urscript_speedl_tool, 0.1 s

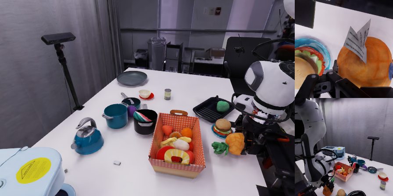R 369 480 443, -4 99 17, -9 16 -98, 81. Camera 525, 0 51 86, 100 0 0

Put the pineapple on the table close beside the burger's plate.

speedl(in_tool([0.013, 0.006, -0.017, 0.00, 0.00, 0.00]), a=5)
rq_move(0)
